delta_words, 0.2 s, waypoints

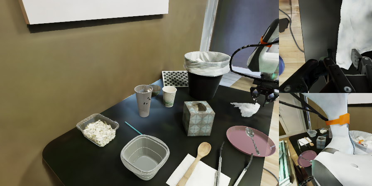R 709 520 808, -1 100 -2, -74 1 67, 39. Camera 552, -1 47 88, 100 3 0

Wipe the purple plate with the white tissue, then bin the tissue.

R right 3 down 11 away 4 tipaway 1 tipright 1
